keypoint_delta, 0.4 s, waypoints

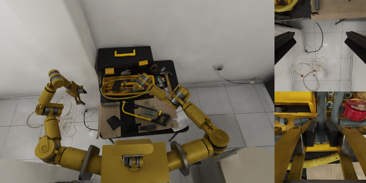R -14 1299 705, -3 90 43, 100 0 7, 19. L -439 1164 538, 21 98 1, 3 0 -100, 90. Camera 1358, -1 89 46, 100 1 0

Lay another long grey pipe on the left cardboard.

R490419478499499499473499503 L502502500500499495501500504
